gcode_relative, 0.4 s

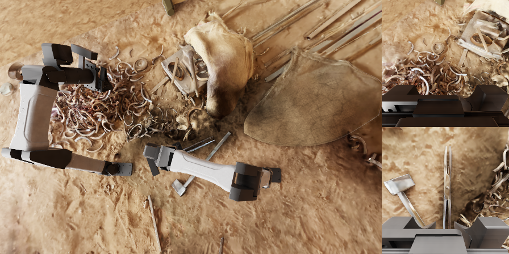R 98 -7 68, -7 13 -99, 91 42 -1, 48. L 393 332 203, 43 -20 -88, -42 -91 1, 50. Camera 119 -126 794, 15 11 -98, 2 -99 -11

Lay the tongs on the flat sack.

T1 G91 G1 X-4.1 Y13.3 Z-8.1 A0.0 B0.1 C-0.5 S47.8
T2 G91 G1 X0.0 Y0.0 Z0.0 A-0.1 B-0.1 C0.1 S50.2
